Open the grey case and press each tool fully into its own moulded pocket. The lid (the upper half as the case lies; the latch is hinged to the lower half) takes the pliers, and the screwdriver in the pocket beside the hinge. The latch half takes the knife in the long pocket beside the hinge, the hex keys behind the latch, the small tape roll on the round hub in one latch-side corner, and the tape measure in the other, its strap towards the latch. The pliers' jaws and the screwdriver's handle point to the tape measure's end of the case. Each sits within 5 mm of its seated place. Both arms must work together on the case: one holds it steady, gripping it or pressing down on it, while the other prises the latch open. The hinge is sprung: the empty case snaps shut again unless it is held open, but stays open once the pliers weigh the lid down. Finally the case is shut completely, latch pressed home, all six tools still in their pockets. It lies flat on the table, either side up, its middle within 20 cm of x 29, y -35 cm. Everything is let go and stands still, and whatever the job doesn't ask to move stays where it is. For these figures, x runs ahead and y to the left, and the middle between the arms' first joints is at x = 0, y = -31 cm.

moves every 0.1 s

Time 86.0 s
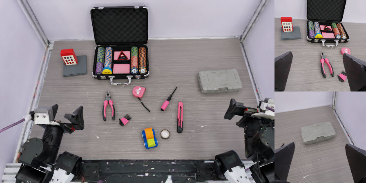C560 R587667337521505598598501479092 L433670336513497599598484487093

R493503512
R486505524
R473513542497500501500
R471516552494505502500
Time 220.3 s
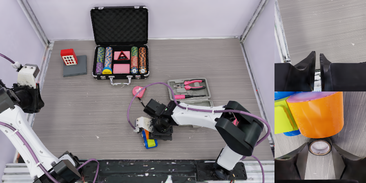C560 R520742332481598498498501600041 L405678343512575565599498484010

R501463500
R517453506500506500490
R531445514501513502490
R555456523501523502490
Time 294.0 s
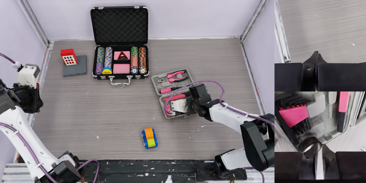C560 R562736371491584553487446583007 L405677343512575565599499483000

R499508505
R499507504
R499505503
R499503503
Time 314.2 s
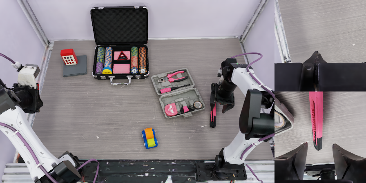C560 R584732358499600499598501481045 L405677343512575565599499483000

R502524502
R502521505
R501519506
R501513505
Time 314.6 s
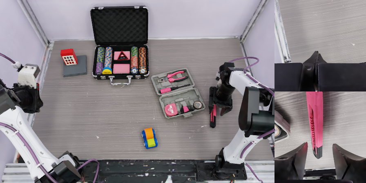C560 R584738358499600498598501481045 L405677343512575565599499483000

R501508504
R505504503
R509503501
R512503499
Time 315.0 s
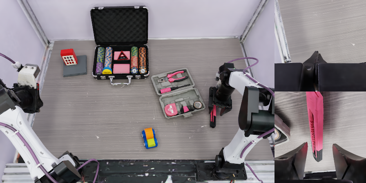C560 R584739358499600500598501481045 L405677343512575565599499483000

R516503498
R517503497
R517502497
R516502497
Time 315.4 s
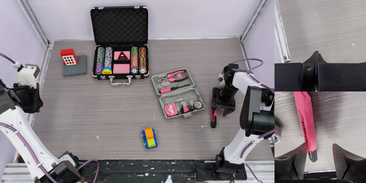C560 R588739358499600499598501480045 L405677343512575565599499483000

R517502497
R513502498
R511502498
R506495499
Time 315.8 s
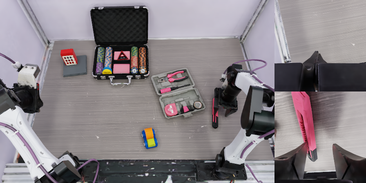C560 R589739357497600500598502481045 L405677343512575565599499483000

R503489500
R497483501
R492477503
R486471508
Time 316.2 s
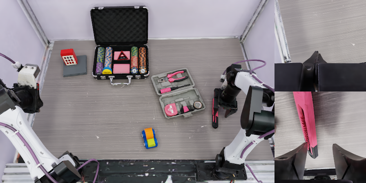C560 R588738356497600497598502481045 L405677343512575565599499483000

R482467511502501498500
R488472509502502498500
R495479505502503498500
R501486502501503498500
